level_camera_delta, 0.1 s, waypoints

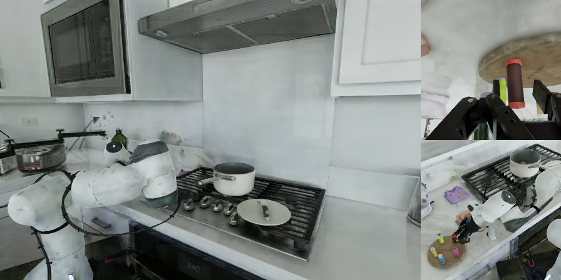R -543 414 1174, -31 68 67, -91 1 -42, 42. Camera 465, 0 17 99, 100 1 0

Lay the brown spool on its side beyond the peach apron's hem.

R500500502500499501500
